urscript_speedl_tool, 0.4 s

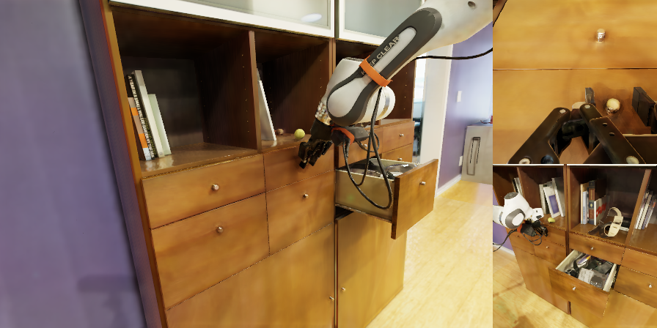R 195 196 801, -29 87 41, -82 0 -58, 44. Camera 474, -2 22 98, 100 8 0

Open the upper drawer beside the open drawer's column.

speedl(in_tool([0.000, 0.000, 0.000, -0.01, 0.00, 0.00]), a=5)
rq_move(241)
